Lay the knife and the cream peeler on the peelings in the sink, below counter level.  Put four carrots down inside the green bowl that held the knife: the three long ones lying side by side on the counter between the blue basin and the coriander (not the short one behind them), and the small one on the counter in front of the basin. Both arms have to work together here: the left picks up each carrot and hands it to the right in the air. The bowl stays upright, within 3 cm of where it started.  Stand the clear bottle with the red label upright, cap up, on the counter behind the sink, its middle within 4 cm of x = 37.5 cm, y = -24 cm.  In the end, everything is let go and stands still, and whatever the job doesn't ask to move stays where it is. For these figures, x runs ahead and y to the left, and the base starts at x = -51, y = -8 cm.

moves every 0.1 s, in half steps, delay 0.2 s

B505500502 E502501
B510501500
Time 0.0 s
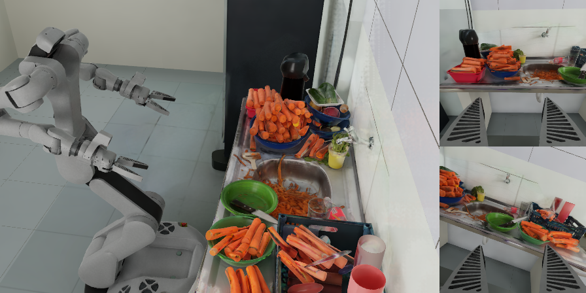C534 R433762586593536490502468405120e281728643 L445766715593536489488501401119e290718760 E500533

B515501499
B519502499
B521502499
B522503498
B523503498
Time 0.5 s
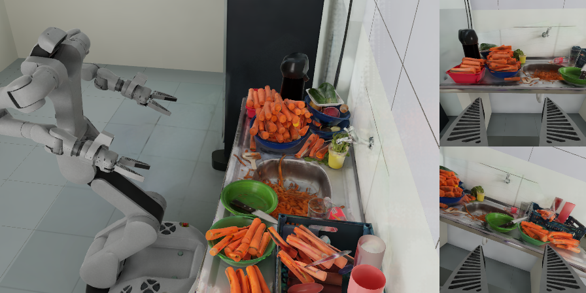C534 R436762585593536490502468405120e284728643 L448766714593536489488501401119e293718760 E500533

B523503498
B523504498
B523504498
B523504498
B522503498
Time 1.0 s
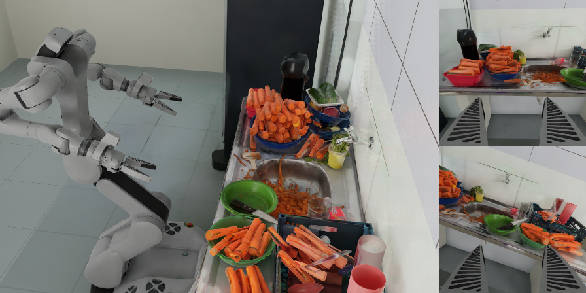C534 R442762585593536489501468405120e290728643 L454766714593536489488501401119e299718760 E500533

B522503498
B522503497
B522503497
B523504497
B523504498
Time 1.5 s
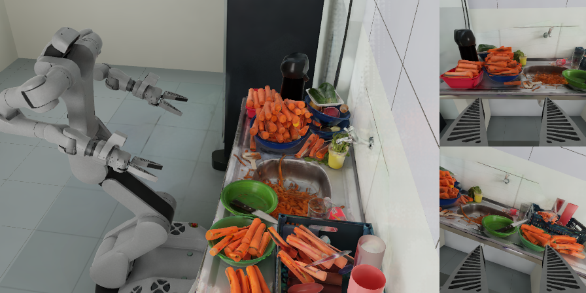C534 R448762585593536489501468405120e296728643 L461766714592536488487501401119e306718760 E500533

B523504498
B523503498
B523503498
B523503498
B523503497
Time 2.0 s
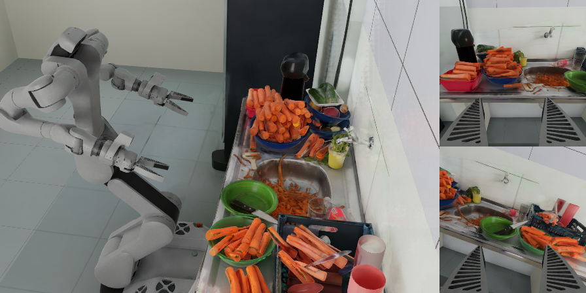C534 R454762585593536488500468405120e303728644 L468766714592536488487501401119e313718761 E500533

B522504497
B522504497
B522504498
B522504498
B523503498
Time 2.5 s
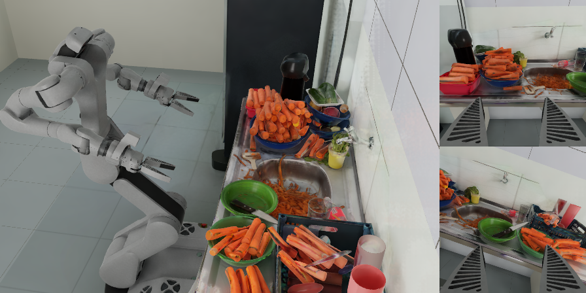C534 R460762584592536488500468405120e309728644 L474766713592536487486501401119e320718761 E500533

B523503498
B523503498
B523503497
B523504497
B522504498
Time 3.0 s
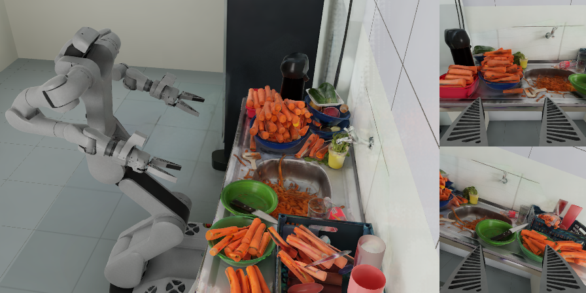C534 R466762584592536487499468405120e315728645 L481766713592536487486501401119e326718761 E500533

B522504498
B522503498
B522503497
B523503497
B523503498
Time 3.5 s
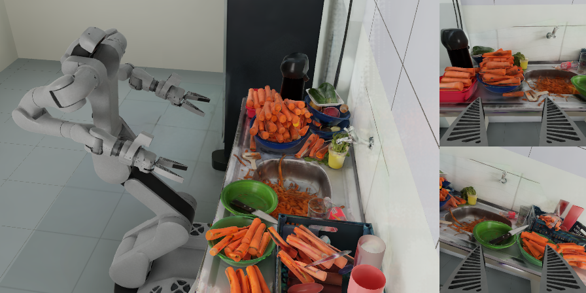C534 R471762584592536487499468405120e321728645 L487766712592536486485501401119e333718762 E500533

B523504498
B523504498
B523504498
B522504497
B522503497
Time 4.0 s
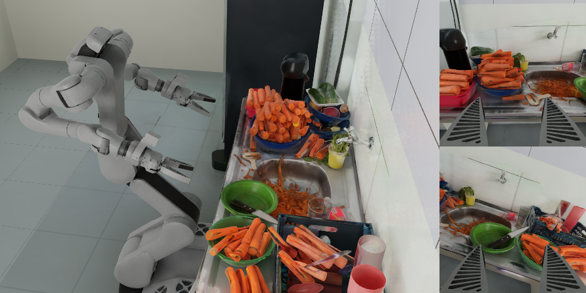C534 R477762583592536486498468405120e327728645 L494766712592536486485501401119e340718762 E500533

B522503497
B522503498
B523503498
B523504498
B523504498
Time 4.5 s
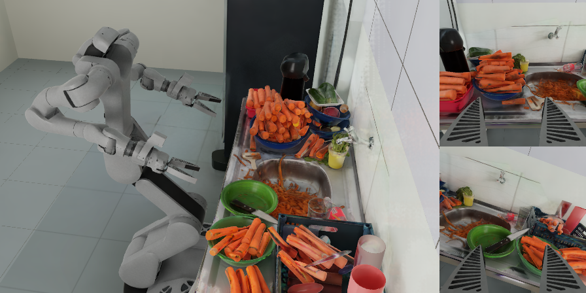C534 R483762583592536486498468405120e334728646 L500766711592536485484501401119e347718762 E500533

B523504497
B523504497
B522503498
B522503498
B522503498
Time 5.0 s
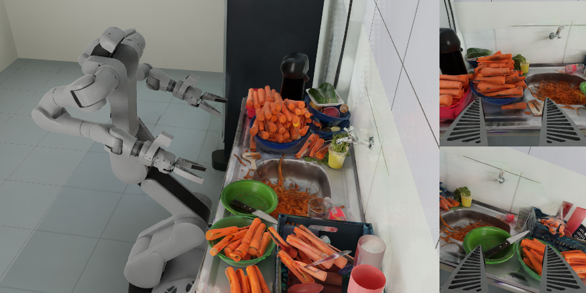C534 R489762582592536485497468405120e340728646 L507766711592536485483501401119e353718763 E500533

B522504497
B523504498
B523504498
B523504498
B523503497
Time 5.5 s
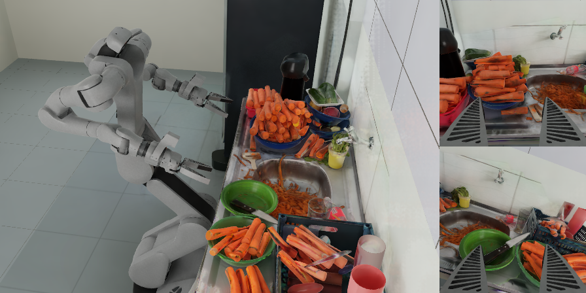C534 R495762582592536485497468405120e346728646 L513766710592536484483501401119e360718763 E500533

B523503497
B522503497
B522504498
B522504498
B522504498
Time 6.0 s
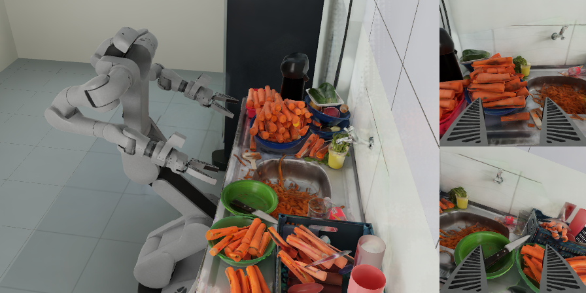C534 R501762581592536485496468405120e352728647 L520766710592536484482501402119e367718763 E500533

B523504497
B523503498
B523503498
B523503498
B523504498
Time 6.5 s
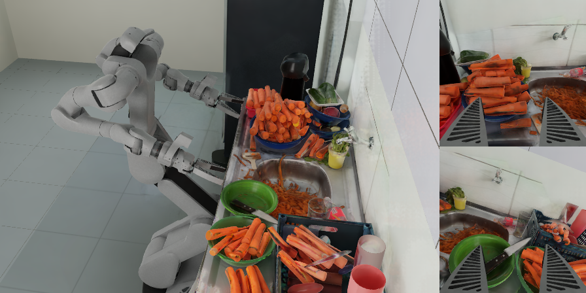C534 R507762581592536484496468405120e358728647 L526766709592536483482501402119e374718763 E500533

B522504498
B522504498
B522504497
B522503497
B523503497
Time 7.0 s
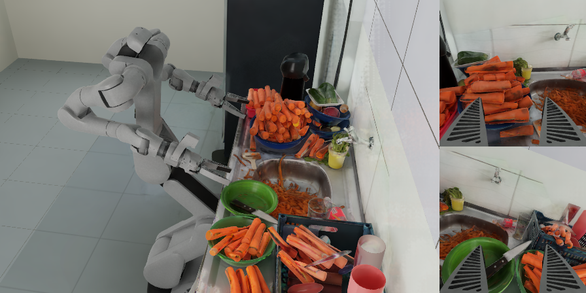C534 R513762580592536484496468405120e365728647 L533766708592536483482501402119e381718763 E500533

B523503498
B523504498
B523504498
B522504497
B522504497
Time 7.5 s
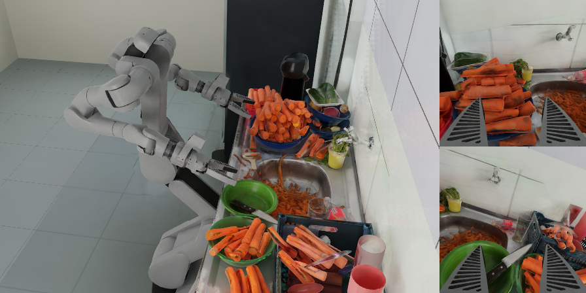C534 R518762580592536483495468405120e371728647 L539766708592536483481501402119e387718763 E500533

B522503497
B517503498
B513502499
B508502500
B505502500
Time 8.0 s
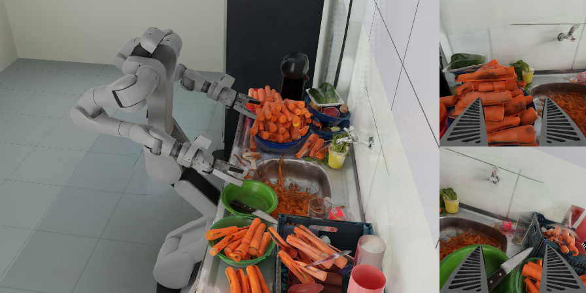C534 R524762579592536483495468405120e376728647 L545766707591536482481501402119e393718764 E500533

hold
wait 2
R511504506496492501500 L495506487504502499500
R521510512492484499500 L489510474507504497500
R544518528486462499494e498582391 L478524445516514497479
R560524540478444500494e514610345 L467538421524524500479
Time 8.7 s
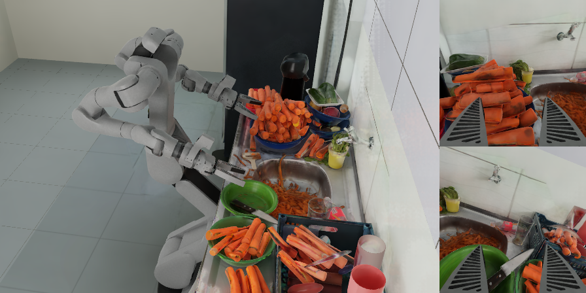C534 R526764580592536486499466406120e379734640 L545767704592536482479503402119e397718766 E500533

R572524548470434502491 L467548411530542509474
R576522549468430502494 L471556412532556516484
R571522542468428502491 L482546426531562523481
R565520535466428502494 L489540443527562525490
R555520524464428505490 L500532457525560526486
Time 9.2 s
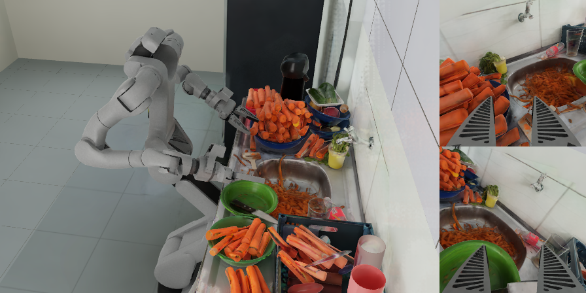C534 R540773592586541530549448430103e391753604 L537780685575552459442521421073e415720776 E500533

R550520517463430507494 L506530466525558526491
R541520513463432509490e640450323 L518526478525556526488
R535516504461434511493e642422335 L524522485525556526492e722408525
R519520484456438516488 L531516494524550522491e698382506
R517510472456442514492 L539510501521544516495
